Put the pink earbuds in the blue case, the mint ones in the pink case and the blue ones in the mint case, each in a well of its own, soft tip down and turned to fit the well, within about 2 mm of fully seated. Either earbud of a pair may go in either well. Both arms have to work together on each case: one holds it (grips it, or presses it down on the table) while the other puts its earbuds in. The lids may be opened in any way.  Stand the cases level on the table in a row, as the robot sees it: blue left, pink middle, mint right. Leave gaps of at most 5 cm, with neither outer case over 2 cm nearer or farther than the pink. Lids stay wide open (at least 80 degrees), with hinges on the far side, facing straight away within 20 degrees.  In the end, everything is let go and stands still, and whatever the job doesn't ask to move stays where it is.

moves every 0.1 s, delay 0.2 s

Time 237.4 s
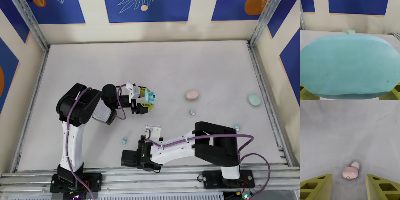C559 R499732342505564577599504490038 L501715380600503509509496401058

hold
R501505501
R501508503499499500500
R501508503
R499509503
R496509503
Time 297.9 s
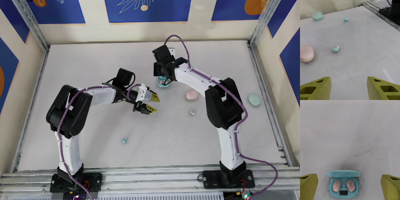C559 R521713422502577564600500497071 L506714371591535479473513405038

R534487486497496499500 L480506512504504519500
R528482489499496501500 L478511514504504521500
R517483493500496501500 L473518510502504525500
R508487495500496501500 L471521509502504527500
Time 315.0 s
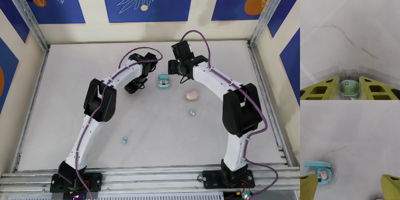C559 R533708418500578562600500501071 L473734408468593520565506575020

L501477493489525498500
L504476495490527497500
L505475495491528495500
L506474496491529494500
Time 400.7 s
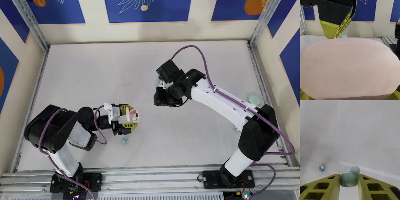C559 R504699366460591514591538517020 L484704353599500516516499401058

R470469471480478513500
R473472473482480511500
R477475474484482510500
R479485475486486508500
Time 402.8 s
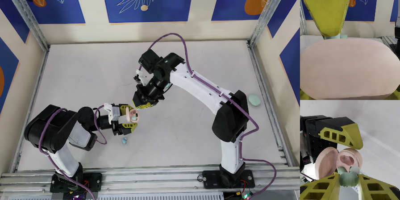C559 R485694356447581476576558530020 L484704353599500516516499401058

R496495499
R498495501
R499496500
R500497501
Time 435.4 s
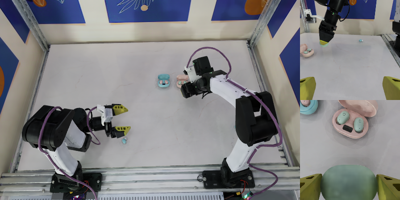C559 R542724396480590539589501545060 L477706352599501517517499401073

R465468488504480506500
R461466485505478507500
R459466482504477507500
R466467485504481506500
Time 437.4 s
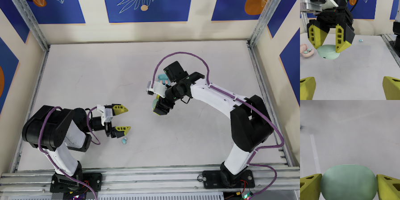C559 R501712370442582505518507598060 L477706352599501517517499401073

R475461464503477512500
R479462467503480511500
R476465469502483511500
R477468473502486510500
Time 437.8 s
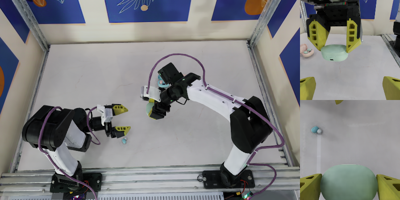C559 R494708362438578495499505600060 L477706352599501517517499401073

R476470475501488509500
R477471479501490509500
R482473484501492508500
R483477488501494508500
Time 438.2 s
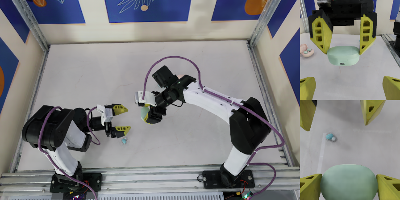C559 R489706356436576490489504599060 L477706352599501517517499401073

R483478491501495507500
R481479492501496507500
R481481493500496507500
R481483495500497506500
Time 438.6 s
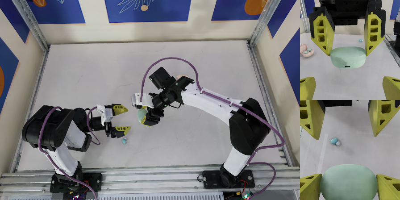C559 R487706354436576488486503599060 L477706352599501517517499401073

R481485496499498506500
R483484496499498506500
R485483496499499505500
R487482497499499505500
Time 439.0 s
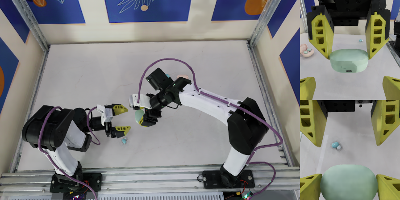C559 R485706354435575488484502599060 L477706352599501517517499401073

R488482497499499505500
R490484497499499505500
R490484497499499505500
R491486497499499504500
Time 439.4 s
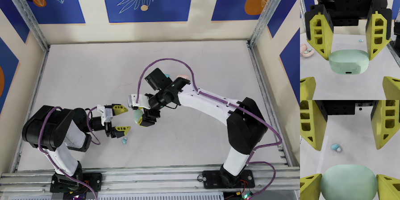C559 R484705354435575488484502599060 L477706352599501517517499401073

R494490497499499504500
R497495497
R500498498
hold
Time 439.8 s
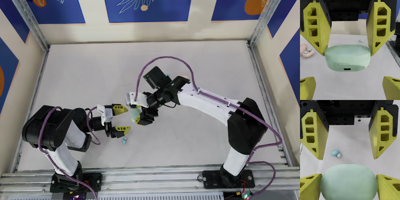C559 R481702353432572487484502599060 L477706352599501517517499401073

hold
hold
hold
L507500501
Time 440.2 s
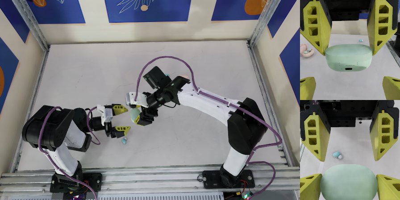C559 R481702353432572487483502599060 L477706352599501517517499401073

L512500502
L512500503
L514498505
L513497507
L514496508
L513496508
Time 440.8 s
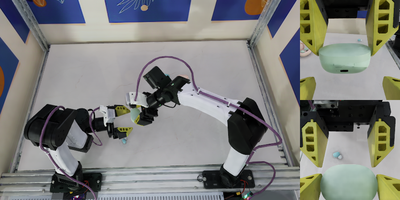C559 R481702353431572487483502599060 L480707352599502516516498401073

L510496507
L510496507
L511496507
L512495507
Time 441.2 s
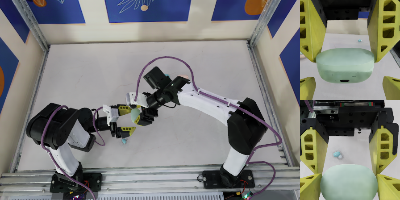C559 R481702353432572486483503599060 L482707352599502516517498401073

L509495506
L507496506
L505497505
L505497504
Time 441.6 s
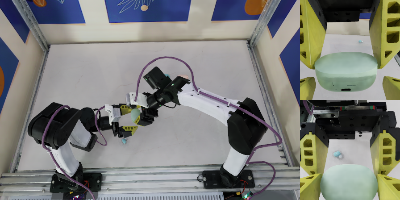C559 R481702353432572486483503599060 L484707353599502517517499401073

L505497504
L505497504
L504498503
L502499502
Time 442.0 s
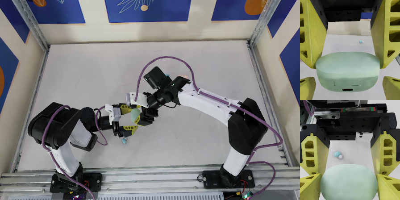C559 R481702353432572487483502599060 L485706353599501517517500401073

hold
hold
hold
L500499500500500500492
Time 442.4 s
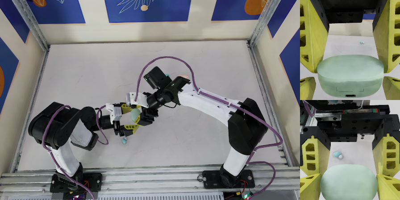C559 R481702353432572487483502599060 L485706354598501517517499402073

L500499500500500500492
L500499500500500500484
L500499500501500500484
L500498500501500500484
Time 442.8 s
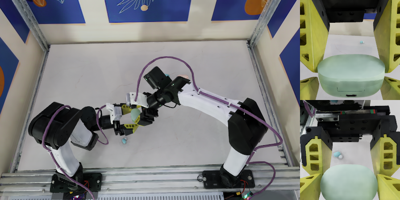C559 R481702353432572487484502599060 L485707354599502517517498401060

L500498500501500500484
L500498500501500500492
L500499500501500500492
L500498500501500500492
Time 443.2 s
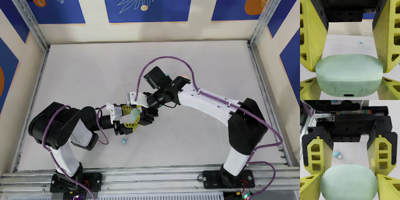C559 R481702353431572487484502599060 L485707354599502517517498401058

hold
hold
hold
hold
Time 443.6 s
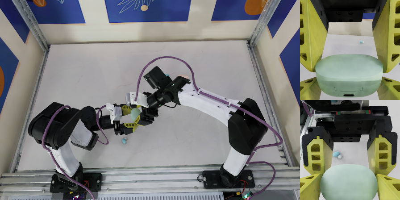C559 R481702353431572487484502599060 L485707354599502517517498401058

hold
R500501499500499499514
R500501499500499499507
hold
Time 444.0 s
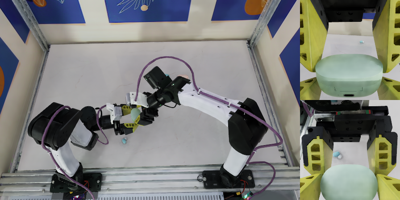C559 R481702353431572487484502599064 L485707354599502517517498401058

hold
hold
hold
hold
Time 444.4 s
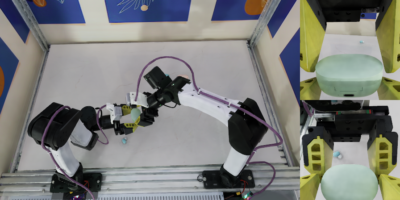C559 R481702353432572487484502599067 L485707354599502517517498401058

hold
R498500501
R507500503
R516500505
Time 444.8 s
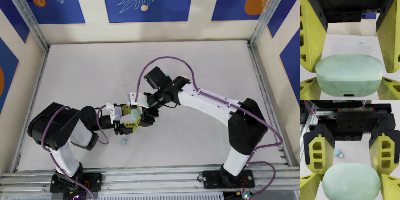C559 R482702353432572486483503599067 L485707354599502517517498401058

R523500507
R527500507
R523500502
R515502503
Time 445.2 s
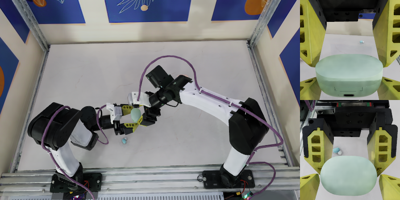C559 R486702355432572487483501598067 L485707354599502517517498401058

R508504504
R506505508
R504505510
R502505509
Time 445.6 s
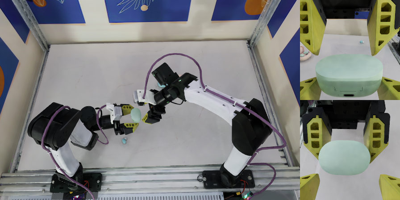C559 R489701356432572487482500598067 L485706354599502517517499401058

R500505509
R500506510
R500506512
R500506511
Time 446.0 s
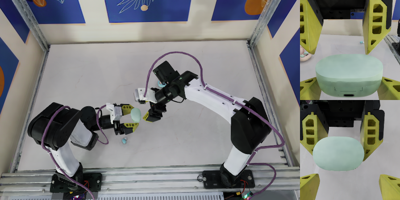C559 R489701358432572487481500598067 L485706354599502517517499401058

R501506507
R501506504
R501506504
R501505504
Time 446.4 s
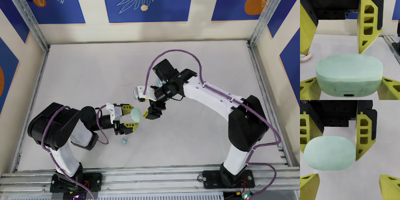C559 R489701360432572487481500598067 L485706354599502517517499401058

R501505504497502500500
R501505503
R501503502
R500502500
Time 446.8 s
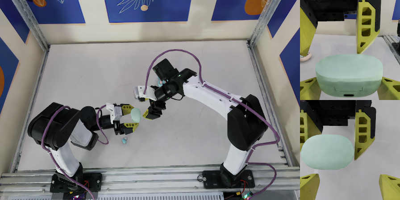C559 R489702361432572487482501598067 L485706354599502517517499401058

R500502500
hold
hold
hold
hold
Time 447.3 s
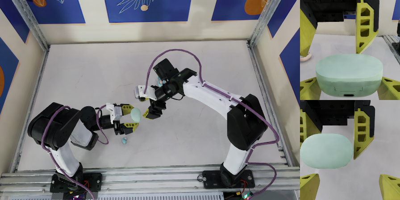C559 R489702361432572486482502598067 L485706354599502517517499401058

hold
hold
hold
hold
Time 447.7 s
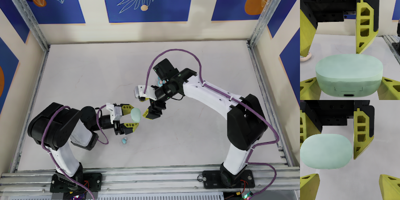C559 R489702361432572486483502599067 L485706354599502517517499401058

R498502500
R496501501
R494501501
R492500501
R493498501
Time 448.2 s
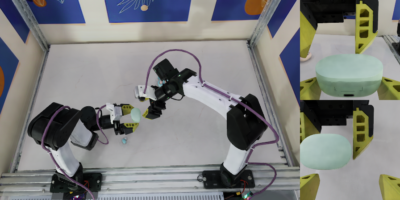C559 R489703361432572486483503599067 L485706354599502517517499401058

R495496502
R495494502
R495494501503499501500
R495494501503499501500
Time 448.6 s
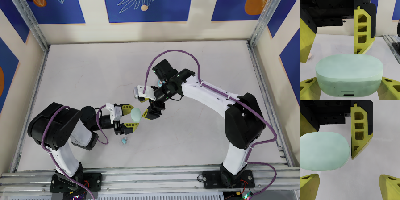C559 R488704362432572486484504599067 L485706354599502517517499401058

R495494501503499501500
R494490501
R493487500
R492483500
R490481498
R487481496
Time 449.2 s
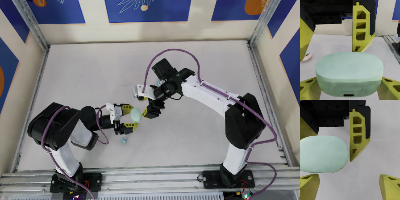C559 R487702362431572488484502599067 L485706354598501517517499402058

R489486494
R489492494497501497500
R490496494497501496500
R494499495497501496500
